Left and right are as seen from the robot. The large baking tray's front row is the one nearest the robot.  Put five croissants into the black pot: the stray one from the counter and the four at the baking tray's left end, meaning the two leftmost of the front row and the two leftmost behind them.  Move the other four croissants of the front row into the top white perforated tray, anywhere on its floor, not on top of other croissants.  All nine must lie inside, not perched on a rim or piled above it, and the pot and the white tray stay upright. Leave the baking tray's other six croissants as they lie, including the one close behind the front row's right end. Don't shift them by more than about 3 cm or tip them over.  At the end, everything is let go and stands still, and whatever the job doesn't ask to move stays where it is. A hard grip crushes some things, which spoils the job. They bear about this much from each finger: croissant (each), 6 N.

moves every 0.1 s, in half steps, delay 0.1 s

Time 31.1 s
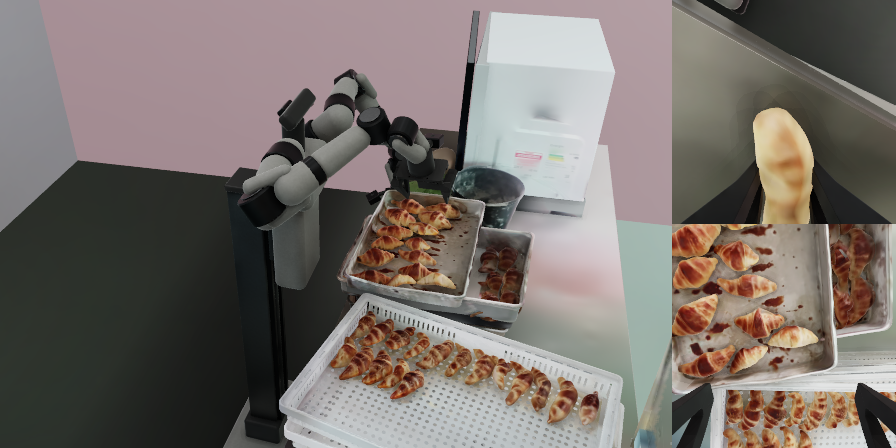C534 R554703579523594524591488460089e464686550 L555826742500600500478500598025e513704745

L504492499
L502492499
L502494499
L502494499
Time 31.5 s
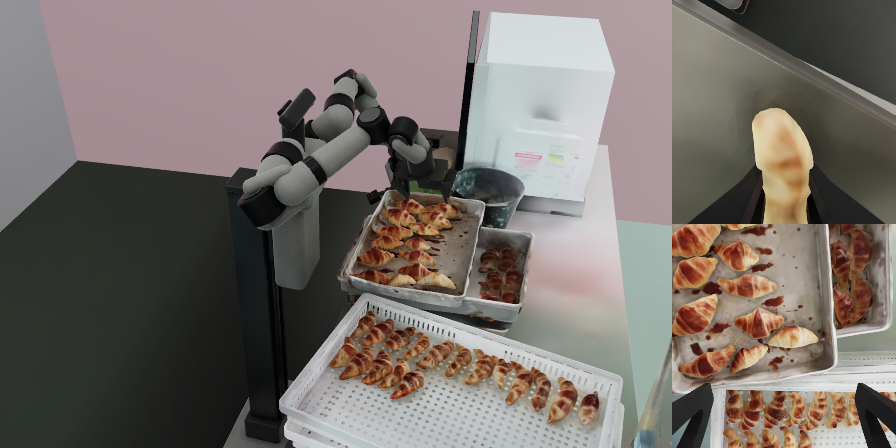C534 R554703579523594524591488460089e464686550 L555826743500600500478500598022e512704745

L500496500
L502496499
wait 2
L502488499
L502480499
L502464501
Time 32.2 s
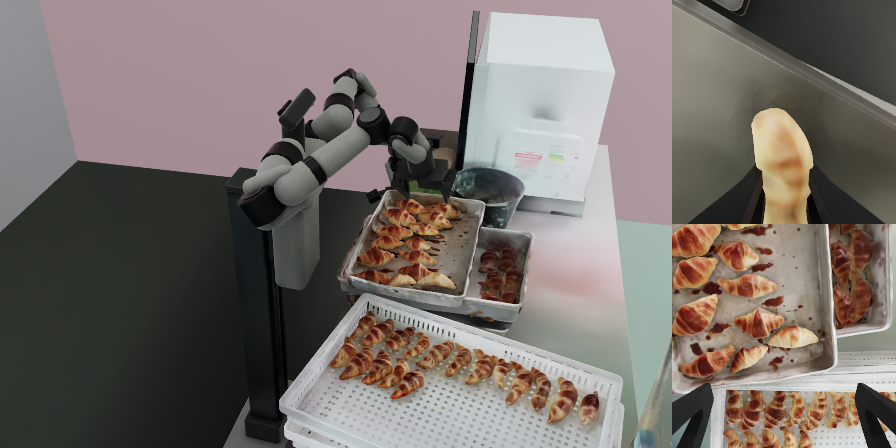C534 R554703579523594524591488460089e464686550 L555824742499600500478500598022e511702745

L501454502
L502444501
L503440503
L505442503
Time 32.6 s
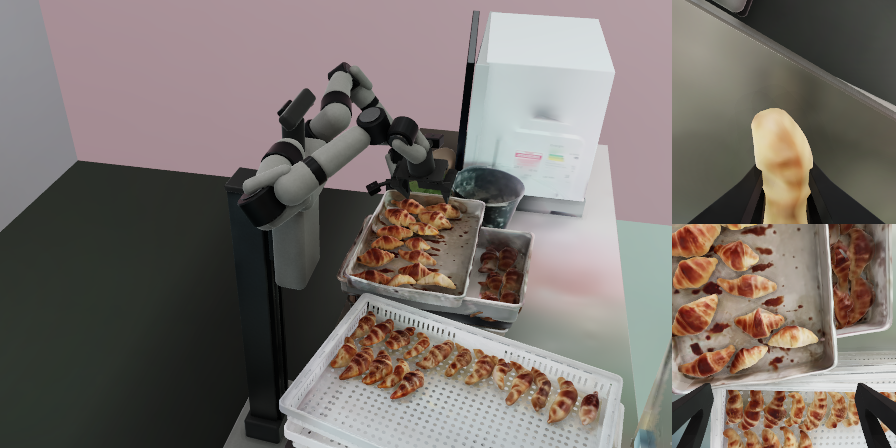C534 R554703579523594524591488460089e464686550 L554816742499600499478500598022e507698745

L503444503
L501468502
L501488502
hold
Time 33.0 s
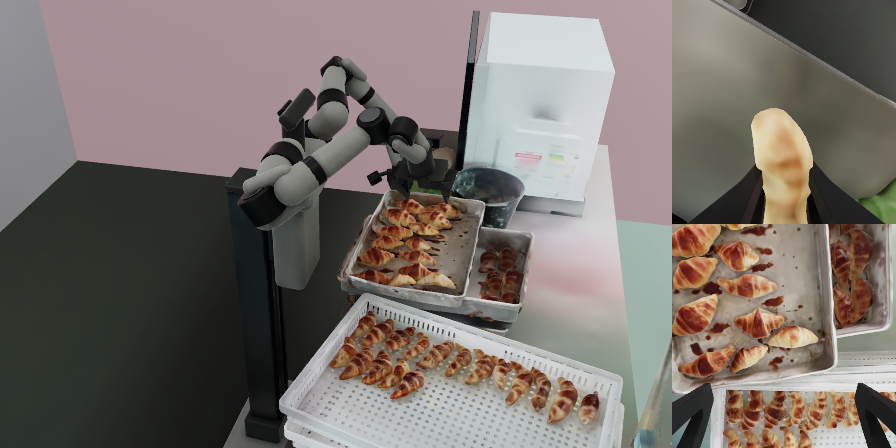C534 R554703579523594524591488460089e463686550 L555807742500600500478500598022e502693745

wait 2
R493508506497486497494 L509472495499492498500
R488518510492472494494 L518444489497484497500
R489520505493480496500 L521444492496486495500
R490516501493482496500e464482512 L522442498498486494500
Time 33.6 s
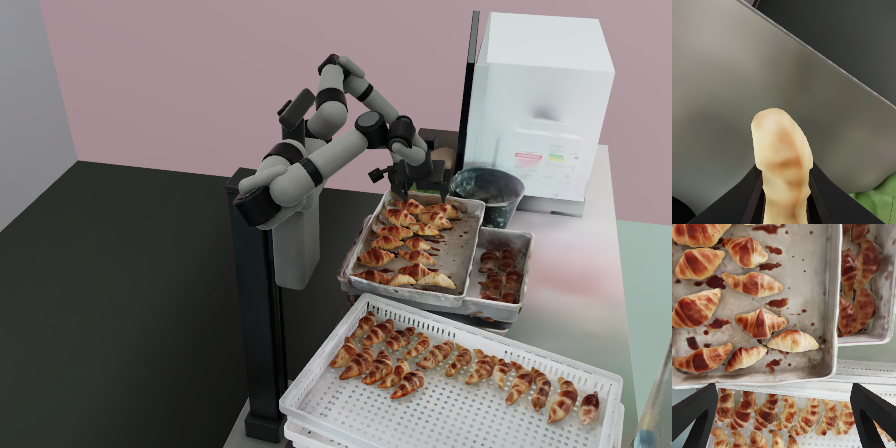C534 R553706581521595524595486472083e461686550 L557802740501600498472502596022e500691745

R488520508492472494500e461480515 L517438493497482497500
R488510508494478493500 L519448493496486495500
R488508503494480493500 L522444496496486495500
R486518508492472494500 L516438491495482497500
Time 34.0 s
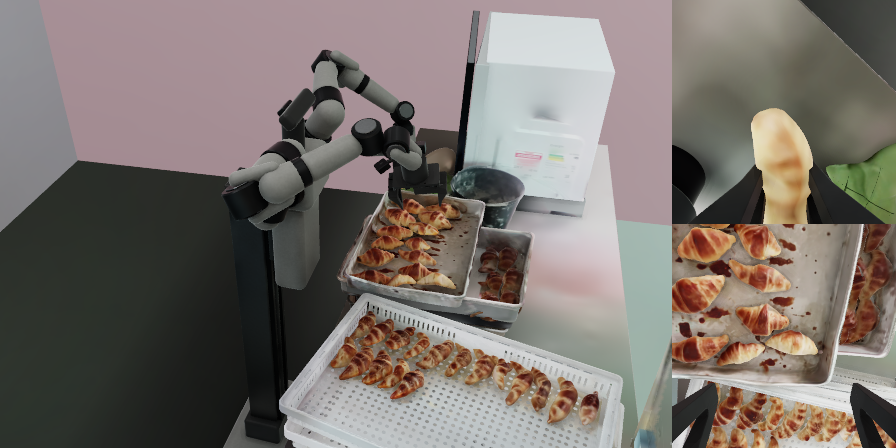C534 R551709582521595522597481488083e455684552 L560791739504600496461505592022e496688744

R490518507493480498500 L519446493496488495500
R490518507495480497500 L521444494498488494500
R488522508493472496500 L516438489496482499500
R489518505495478497500 L518444491497486497500
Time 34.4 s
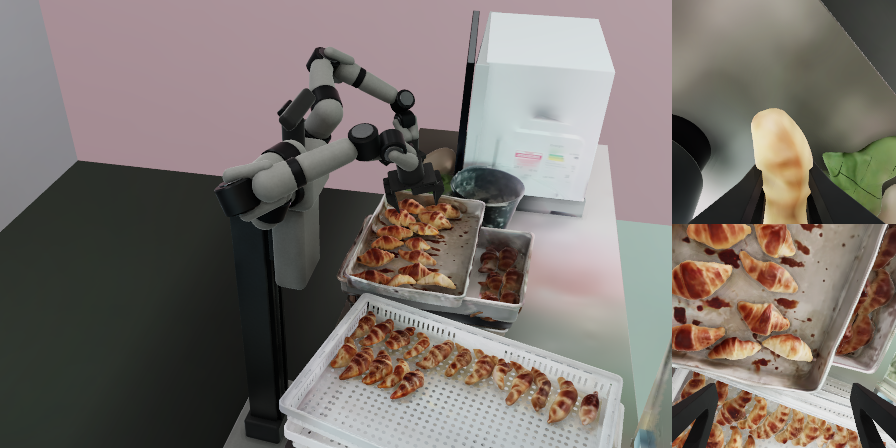C534 R549712584521596520597477508083e451683553 L563781737505600494452508587022e492685744

R489518505495480497493 L522444496496486495500
R488522508492472494493 L520440490495482497500
R490520507493478496500 L519448493497486497500
R490520503493480498500 L526450490496486495500
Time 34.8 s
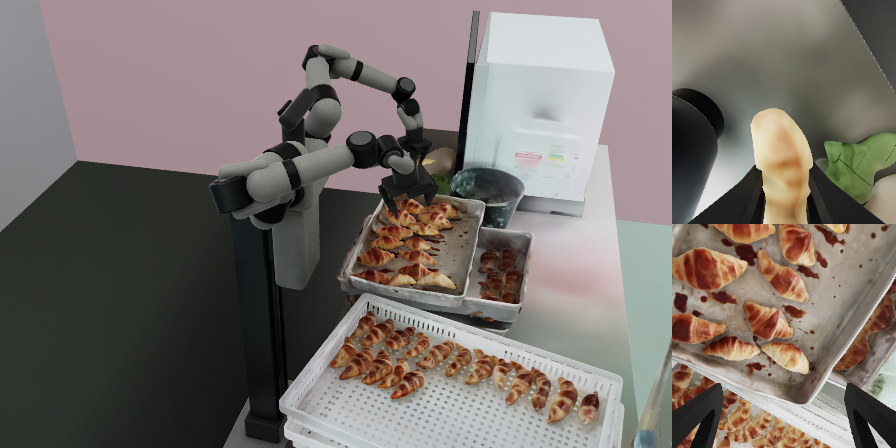C534 R546716586520596520593475526076e448682554 L567770734508599491443512581022e489683743

R488522508493474496500 L534448486495480495500
R490520507495478497500 L530456489495484495500
R491520505495478497500 L537460483495484495500
R489522505493472496500 L548460478493478498500
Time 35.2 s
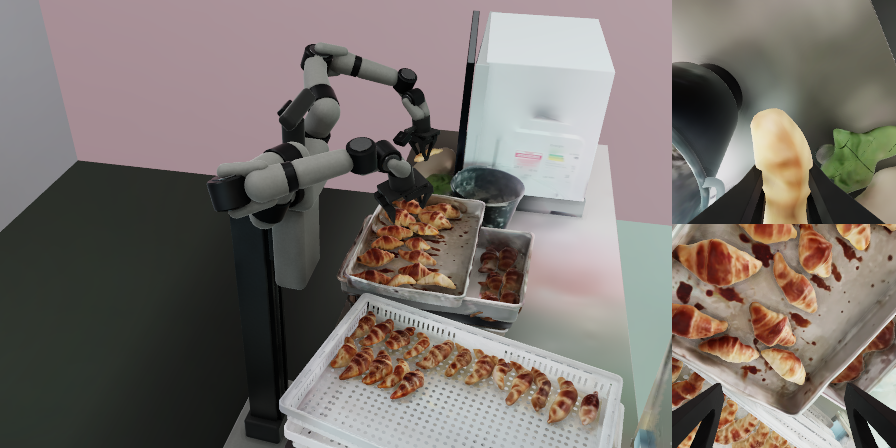C534 R544719588519596519587475543076e447682555 L573761732511599488434516574022e488683743

R491520505493480498500 L541468482495484497500
R490518507493478498500 L544478479495486497500
R488522508493472496500 L556482478493480498500
R490520507495478497500 L548482478495486497500
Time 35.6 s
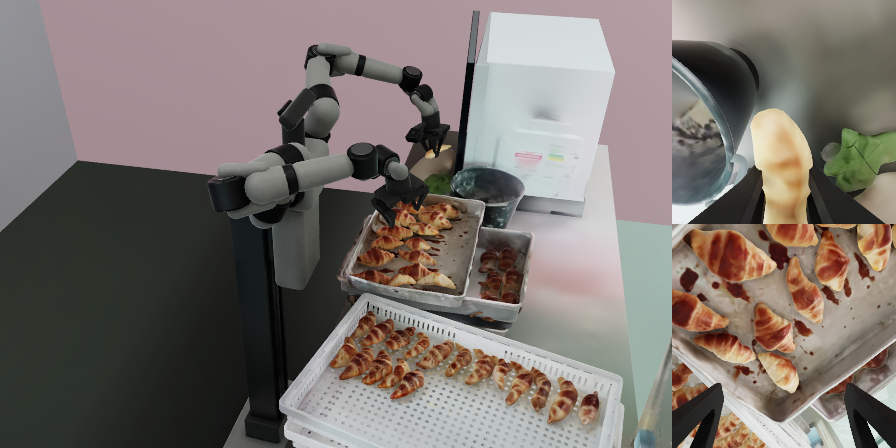C534 R542723589518597517577475559076e447682555 L581756727514598486426520564022e491683744

R490520507495478497493 L547492476496486499500
R488522508493472496493 L558496477494480500500
R488520508496478499500 L550496478493486498500
R490518507496478499500 L547500474494488500500
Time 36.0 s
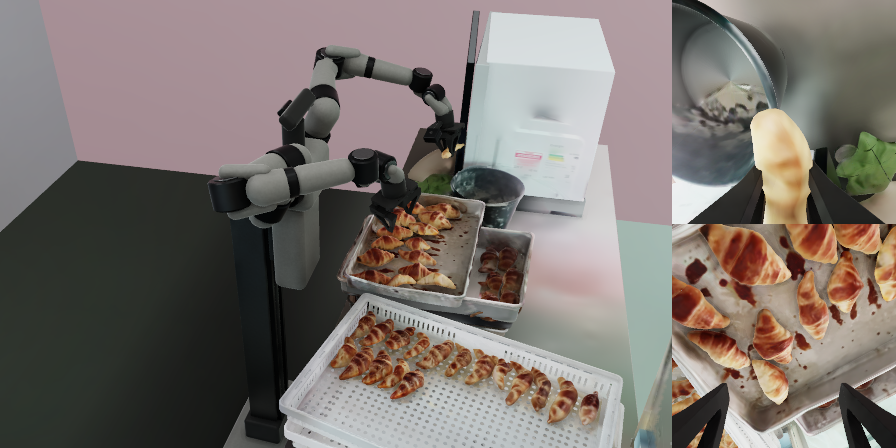C534 R540727591518597515565477573069e447683554 L592754722517597484419523554022e498685744

R488522510493470496500 L559498475494482500500
R490518509495476497500 L552496477494488500500
R489518512498476499500 L548500472494488500500
R489520512495472497500 L557502475494482500500
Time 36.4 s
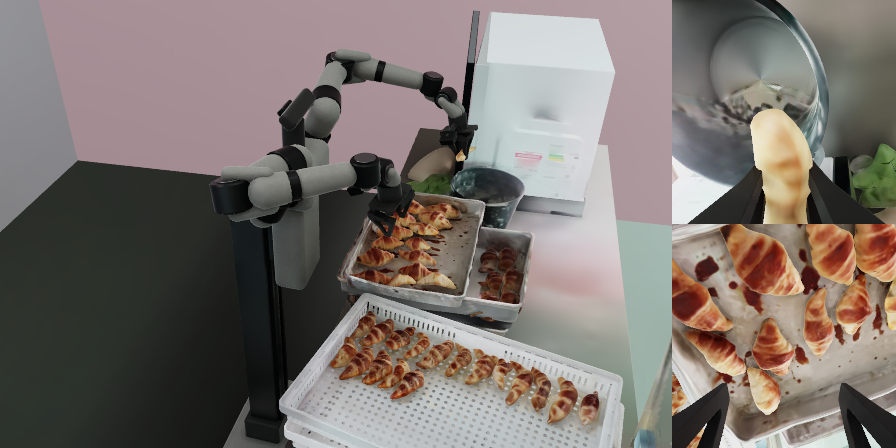C534 R537731592517598514549480585069e448684554 L603754717519596482414525544022e506689743

R491518511496478499500 L548498478493486498500
R489518512495476497500e508502506 L548504472492488500500
R487522512493468498500e510502506 L559506475492482500500
R493508512495476495500 L550504478494488500500
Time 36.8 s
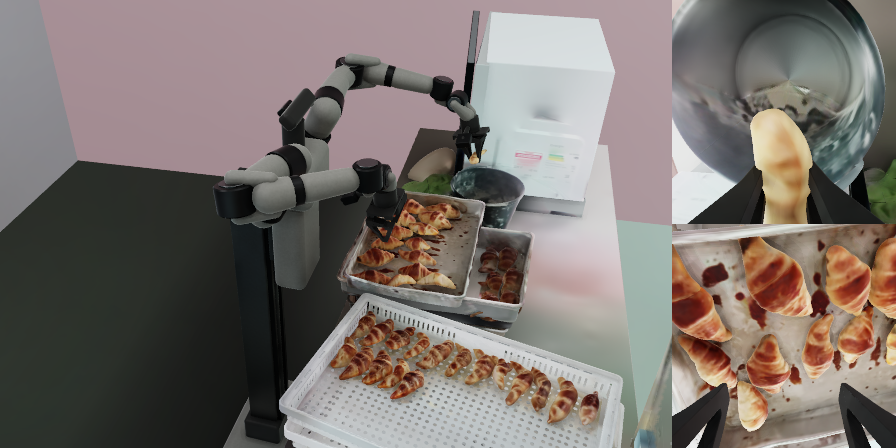C534 R533738595512598514532483593069e450685553 L614754713523595480410528532022e514693742

R501496512493476491494 L540522474494492500500
R493508512492468494494 L548538478494488500500
R491514511495474497500 L539532485496490499500
R491516511497476497500 L525544487498496501500e527534499
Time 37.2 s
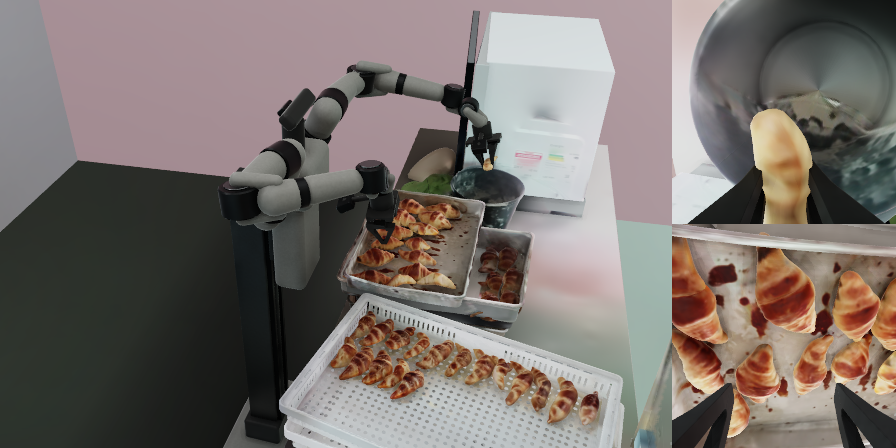C534 R532739596514598512517486598063e452686553 L620758708523595477408528526022e521697740

R488518510495470495500 L525554493499496498500e525538499
R489514512496476499500 L515554500
R491514511496478499500 L505564495
R492514509495474497500e514494504 L511554501
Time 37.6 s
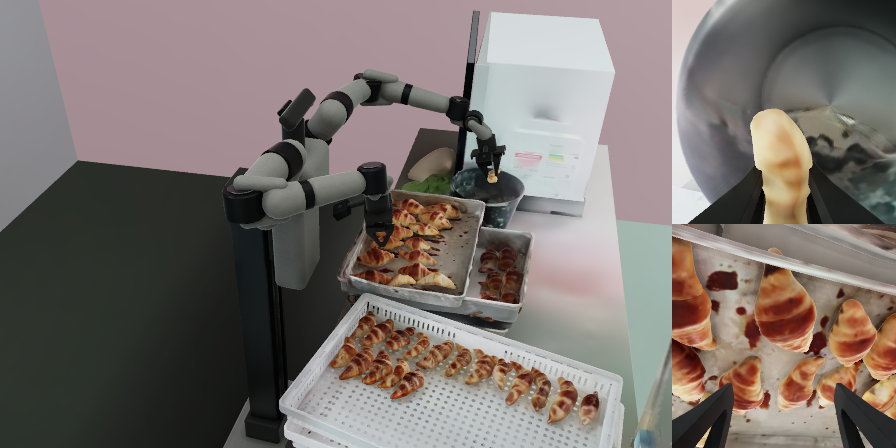C534 R530743598514598511500489599063e454687552 L624768706523594476407529524022e526703740

R491516511496474499500e512494505 L512550505
R496502507496486499500 L507530502
R502496506497490497500 L506524500
R497504503498488499500 L509522504
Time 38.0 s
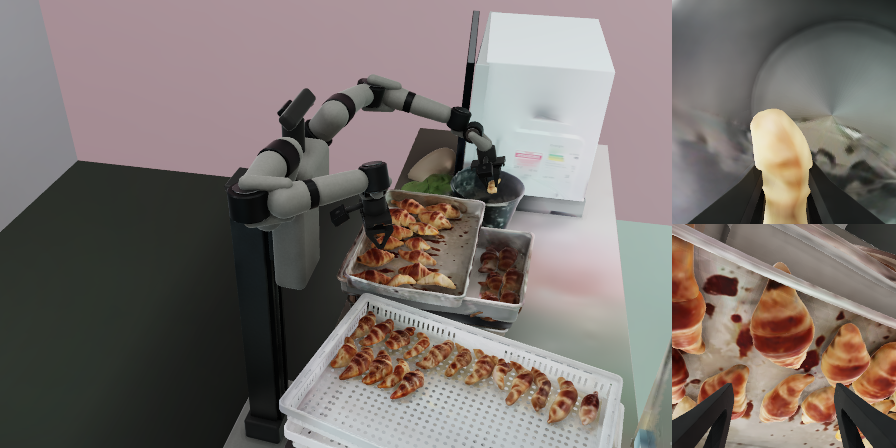C534 R529746600513599510486492599063e457687552 L625776706523594476407528524022e528707739

R495506504498486499500 L509526504
R495504505500488500500 L505524503
R495504505500492500500 L506518500
R497504505500492500500e502492506 L507514502
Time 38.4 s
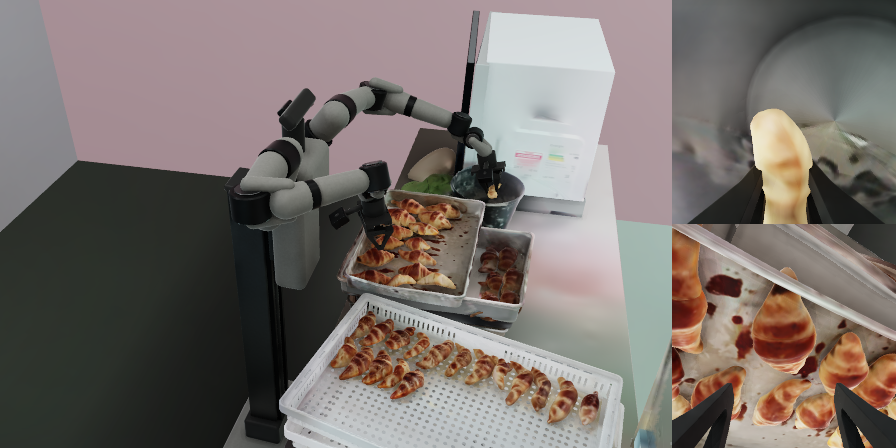C534 R528747600513599509479494598063e457687552 L626780705523594477407528523022e529709738

R497502505499492498500e502490508 L507514502
R497500503498492499500 L505516503
R501498502498494499500 L505514503
L505508505
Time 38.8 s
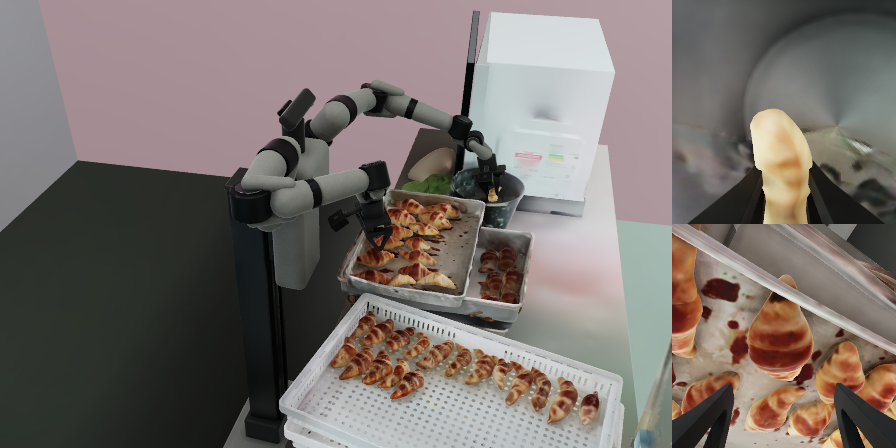C534 R527749601512599509475494597063e458687552 L626783705523594477407528523022e530711738

L504502505
L504500505
L503500503
L505498503
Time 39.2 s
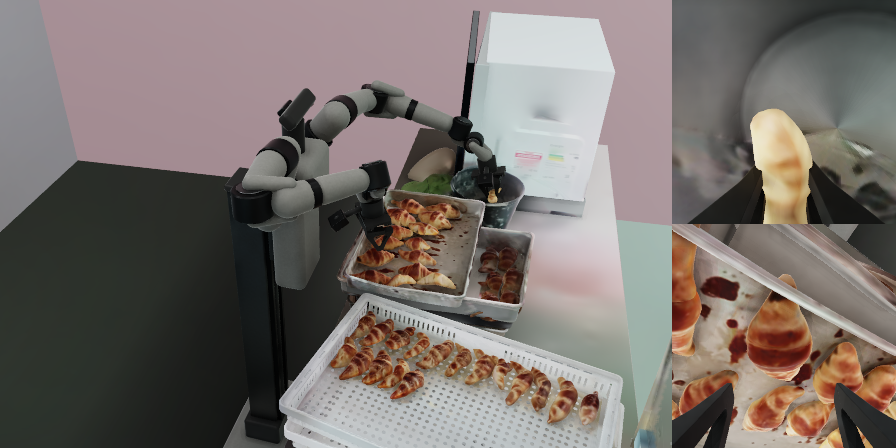C534 R527748601512599509474494596063e458687552 L626784705523594477407528523022e530711738

L505498505
L503498503
hold
hold
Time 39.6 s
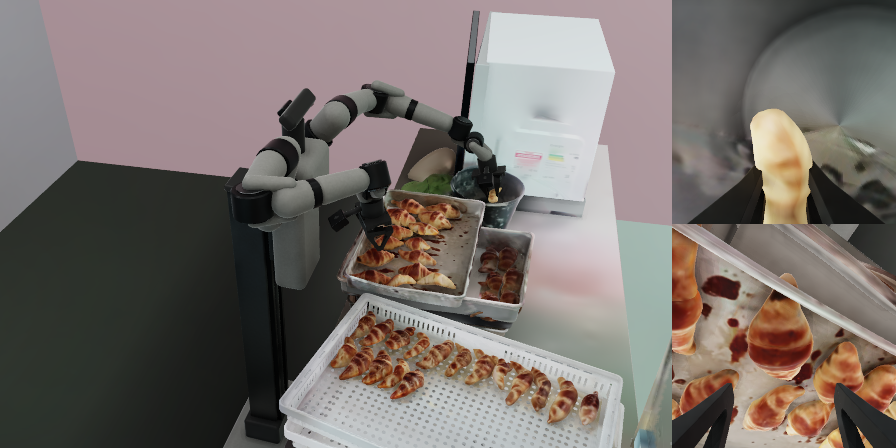C534 R527748601512599509474495596063e458687552 L627784706524594477407529523022e530711738

hold
R500504500 L502502499
R500510500 L501508498
R498512501 L501510498
R498512501 L501510498
R500512500502504501500 L502510499
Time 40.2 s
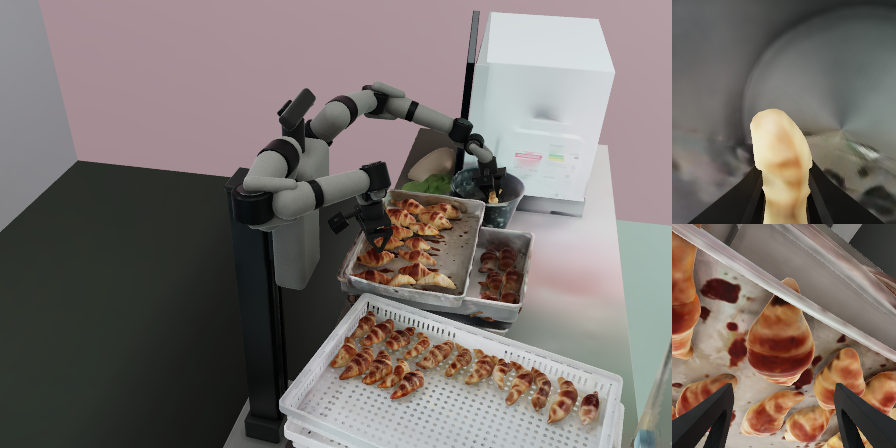C534 R527750601512599509472495596063e459687552 L627785705524594477407529524022e531712737

R502510499 L502508499
R500512500e496490507 L503508497
R500514500e496490509 L503508497
R502508499 L503506497
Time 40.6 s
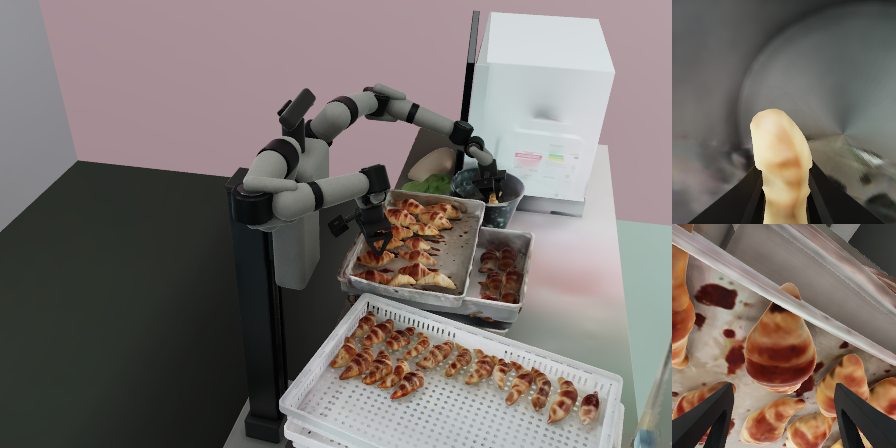C534 R526754601511599510473494596063e458687552 L627788705524594477407529524022e532713737

R506506500 L503504497
R502512499500504500500 L505506496
R500512500 L505504496
R500514500 L503506497
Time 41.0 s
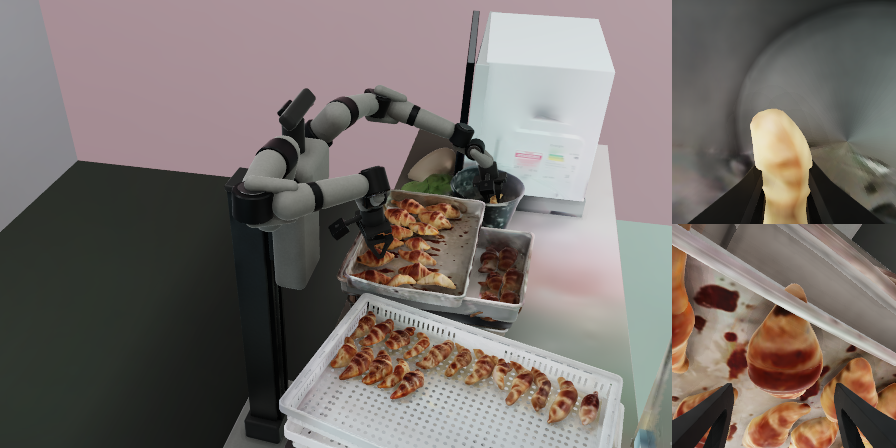C534 R528754600513599508474495596063e459687552 L628790704524594477407529524022e532715736

R499516502 L504506499
R497516503e498492507 L504506499
R497514503e496490509 L503508497
R504508499 L503508497
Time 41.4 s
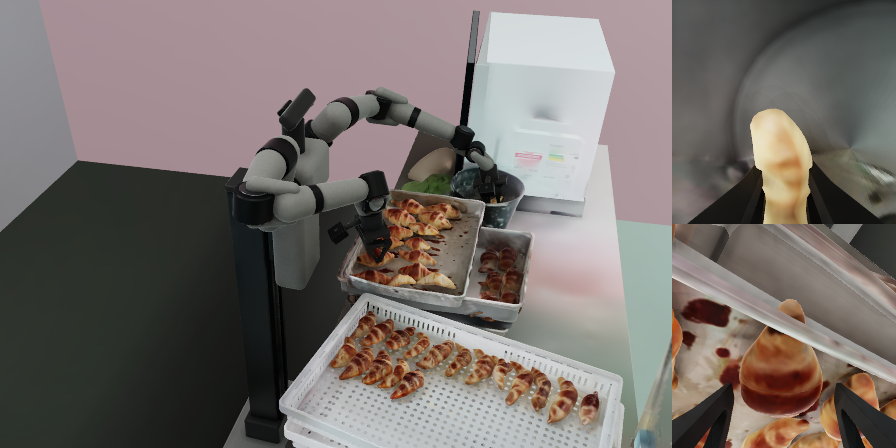C534 R526759601510599509474494596063e459687552 L628792704524594477407529524022e533716736

R508504498 L504506499
R501510502 L504506499
R501514502 L506506498
R501514502 L504506501
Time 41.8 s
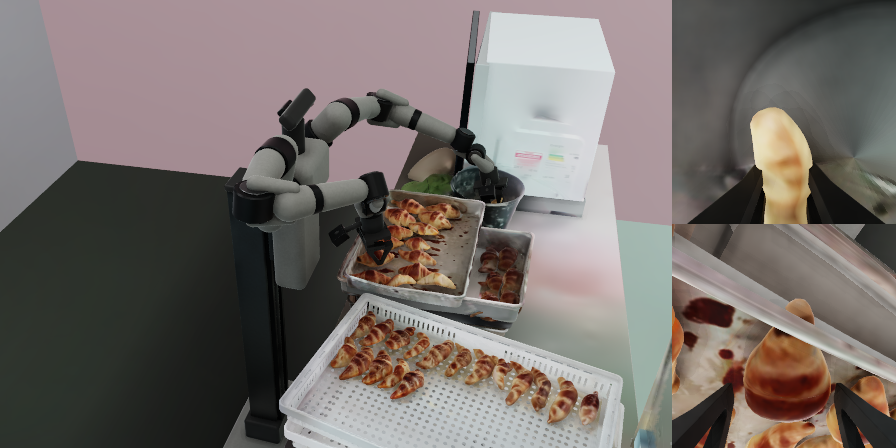C534 R528759600513599508474496597063e459687553 L629793703523594477407529524022e534717735

R497514503 L504508501
R497516503e500492506 L504508501499498498500
R497514503e500490508 L504508501
R504502501
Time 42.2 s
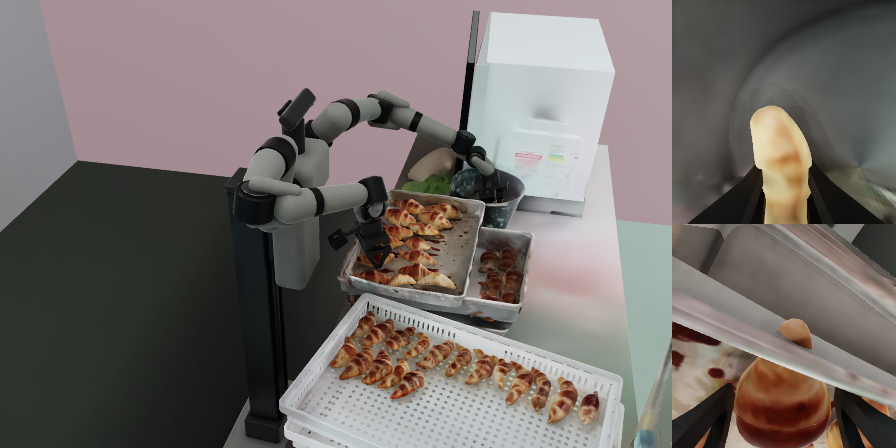C534 R526763601511599509474494596063e459687553 L630795703524594477407530524022e534718735

R504498501
hold
L501496502
L501496502
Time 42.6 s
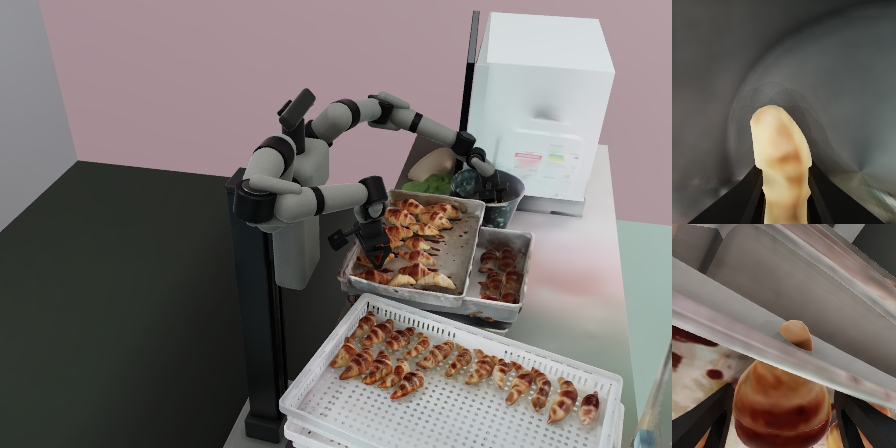C534 R527763601512599509474495596063e460687553 L629796703524594477407530524022e534719735

L500496500
hold
hold
hold
R499498498500494500487 L501498502500500500514
